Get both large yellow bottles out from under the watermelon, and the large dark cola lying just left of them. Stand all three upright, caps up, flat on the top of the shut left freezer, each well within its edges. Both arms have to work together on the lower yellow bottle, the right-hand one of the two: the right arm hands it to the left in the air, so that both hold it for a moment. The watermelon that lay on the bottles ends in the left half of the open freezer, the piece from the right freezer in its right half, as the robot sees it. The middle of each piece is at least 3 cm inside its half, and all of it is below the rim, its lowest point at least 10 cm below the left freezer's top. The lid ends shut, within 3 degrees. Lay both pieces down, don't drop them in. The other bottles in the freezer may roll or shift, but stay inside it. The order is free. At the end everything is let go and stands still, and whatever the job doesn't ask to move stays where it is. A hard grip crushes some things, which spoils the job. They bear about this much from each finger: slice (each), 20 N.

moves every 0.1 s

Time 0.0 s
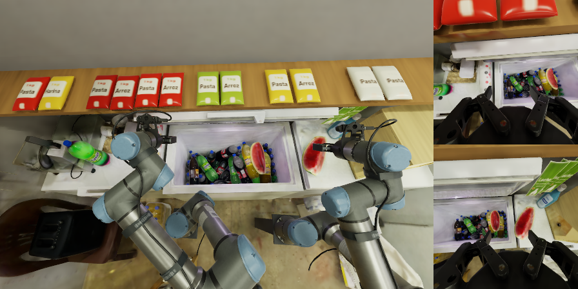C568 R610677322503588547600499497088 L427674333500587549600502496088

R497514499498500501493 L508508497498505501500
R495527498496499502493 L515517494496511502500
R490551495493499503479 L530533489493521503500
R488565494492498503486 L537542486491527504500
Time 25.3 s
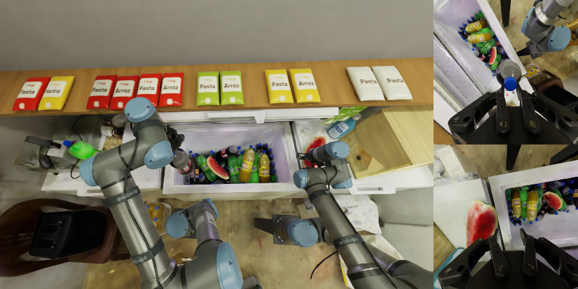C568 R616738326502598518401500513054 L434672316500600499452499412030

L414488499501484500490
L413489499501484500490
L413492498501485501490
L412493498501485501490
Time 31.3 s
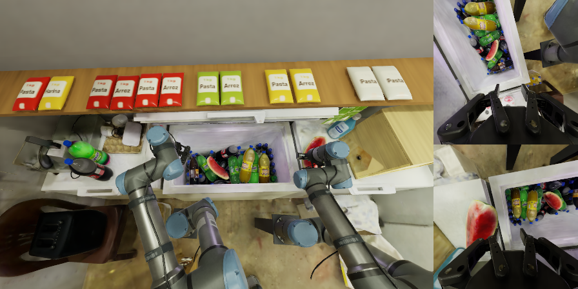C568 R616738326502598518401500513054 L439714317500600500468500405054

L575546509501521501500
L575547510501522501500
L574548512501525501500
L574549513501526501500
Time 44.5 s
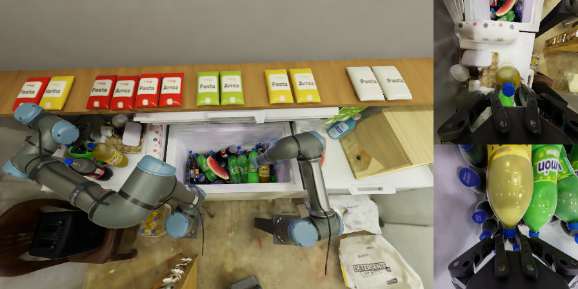C568 R592857381500599515400500502030 L326698332500600500510500400054

hold
hold
hold
R499488497
R499476495
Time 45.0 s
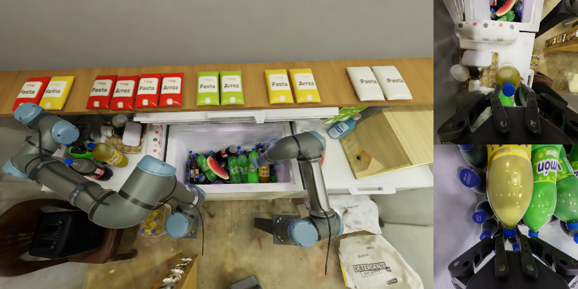C568 R592856380500599516400500502030 L326697332500600500510500400054

R498462493
R497458495
R495455494
R495455493
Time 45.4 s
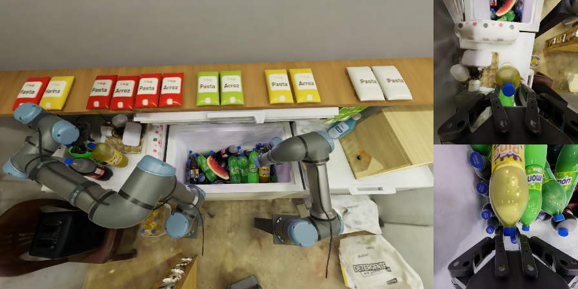C568 R591842377500599515400500502030 L326697332500600500510500400054

R493450485 L500486500
R491445481 L500471500
R489443474500500500490 L510455498500500497500
R488444470 L521453496500500494500
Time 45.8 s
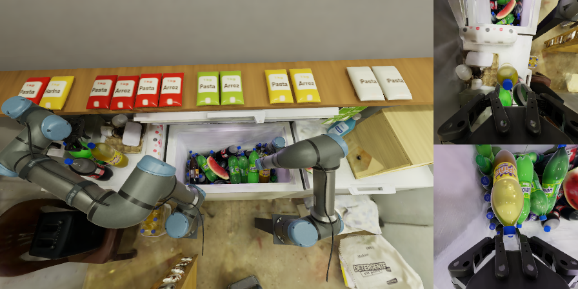C568 R588826369500599515400500502030 L327688332500600500510500400054

R488445460498500500490 L546468490501501489500
R487446453496500500490 L563486485501502486500
R487447446494500500490 L576498482501503483500
R486447443493500501490 L575500482501502482500
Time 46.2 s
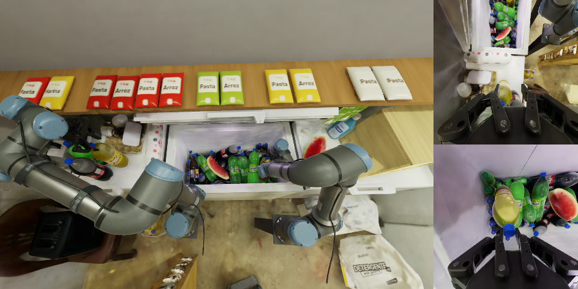C568 R584804349501600508400501502031 L351680327520598501507499400054

R485442446493500501490 L576500482501502482500
R484437452494500501490 L575500482501502483500
R481428463497500500490 L575502484501503482500
R480423470498500500490 L576503485502502482500
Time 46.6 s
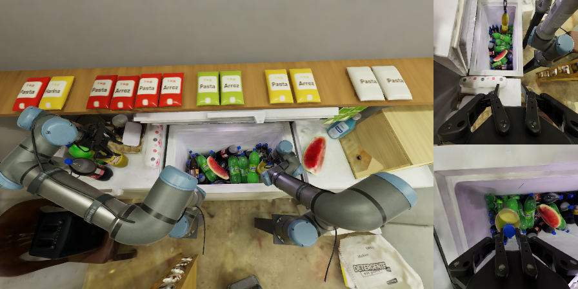C568 R578781332500600500400500502030 L379681320542591501504499400054

R478419480 L576506488501502481500
R478417485 L577508489501502481500
R474418488 L574511493501502480500
R470418488 L572513494501501480500
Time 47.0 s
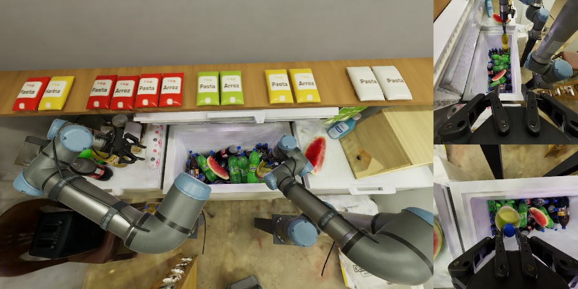C568 R570752325501600499400501502030 L408684317563577501502500400054

R460424489 L570515498501500479500
R453428489 L570517499501500479500
R443440490 L569519502501500478500
R438446492501499501490 L569521502500500478500
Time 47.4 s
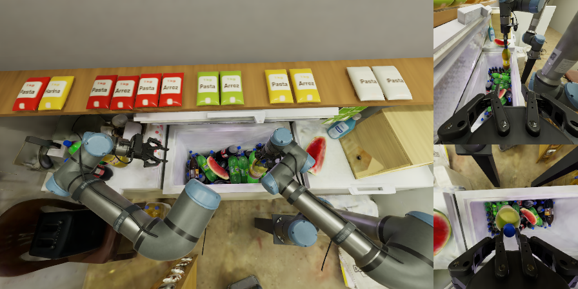C568 R555729322501600499400501502030 L430690316580560501502500400054

R431459494 L568522503500500478500
R427465495 L568522503501500478500
R424475495500499500490 L568521504501500478500
R422478496 L568521504501500478500
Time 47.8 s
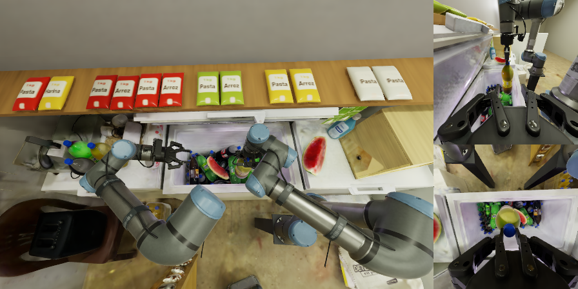C568 R525716320501600499400501500030 L459699317595532502502500400054

R429483497501498500490 L567521504500500478500
R435484498 L565521503500500478500
R453487499 L552516502500500483500
R464490499 L539512502500500487500
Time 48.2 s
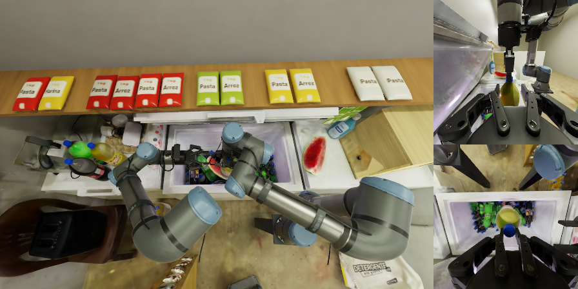C568 R504711319501600500400501499030 L481706318600508502502500400054

R482494499 L519506502500500494500
R492496499 L508503501500500497500
R499497500
R499497500
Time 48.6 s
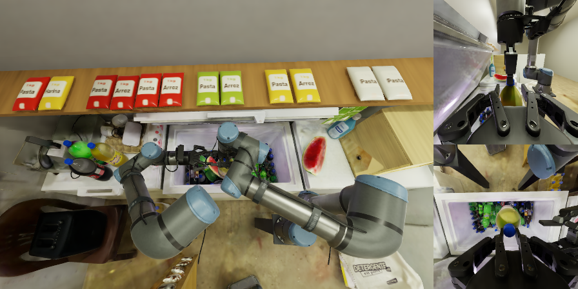C568 R501711319501600500400501499030 L484707319600504502502500400054

R499497500
R499497500
R499497500
R500498500
hold
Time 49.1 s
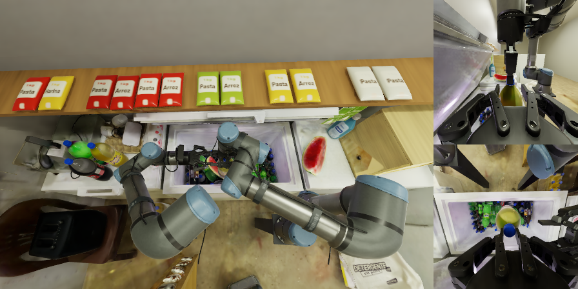C568 R501710319500600500400500499030 L484707319600504502502500400054

hold
hold
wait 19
R499500500500494500490 L510502499
R499500500499489500490 L520504498
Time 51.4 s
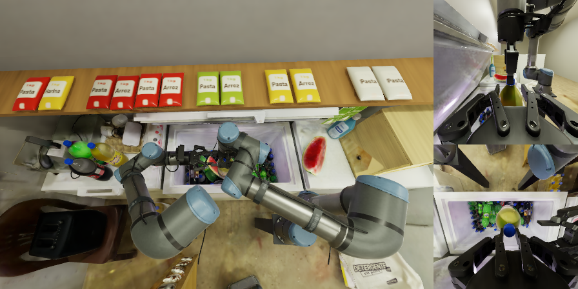C568 R501710319500600500400500495030 L486707319600503502502500400054

R499500500499486500490 L530505497
R499500500500488500490 L532505497
R500500501500493500490 L529504498
L525503498
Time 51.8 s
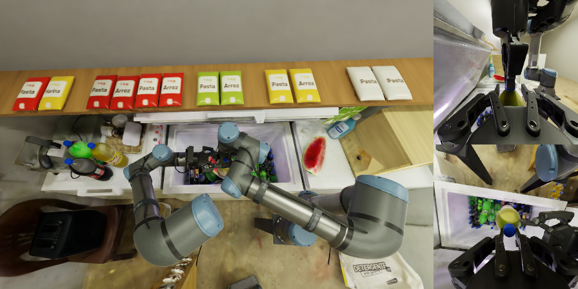C568 R501710319500600500402500482030 L497709318600503502502500400054

L521502499500500500492
L521501499500501500492
L513501500500501500460
L506500500500500500460
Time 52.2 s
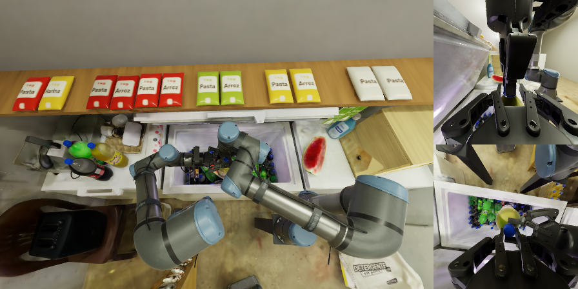C568 R501710319500600500402500482030 L503709317600503501501500400046

L500500501500500500460
L501499500500500500470
L501499499500500500470
L501499499500500500470
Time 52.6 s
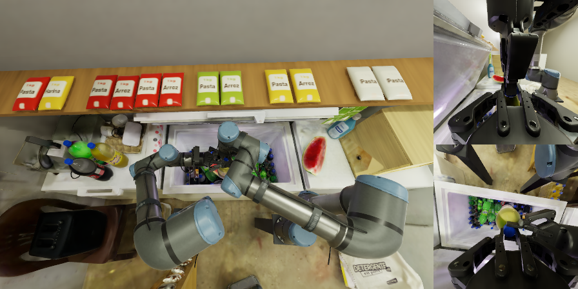C568 R501710319500600500402500482030 L503709318600503502502500400030

hold
hold
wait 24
R499500500500500500515
R499500500500500500515
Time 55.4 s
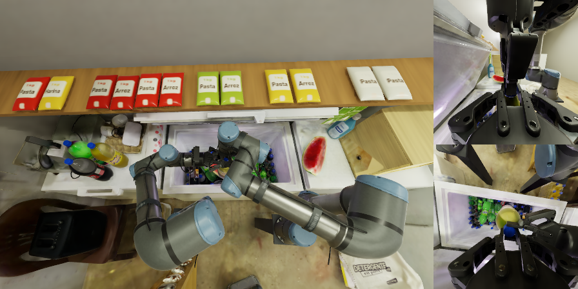C568 R500709319500600500402500482033 L503709318600503502502500400030

R499499500500500500517
R500500499500500500511
R502486499
R503472499
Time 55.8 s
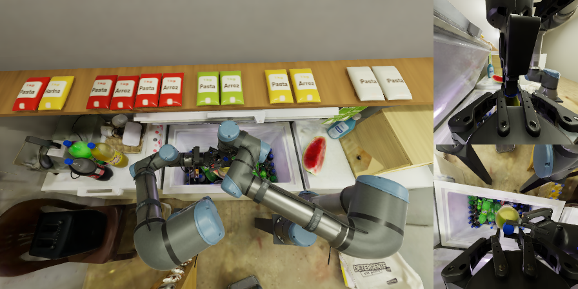C568 R500706319500600500402500482047 L503709317600503502502500400030

R524469500
R545478500
R572494500 L487497500
R583505500 L475494500
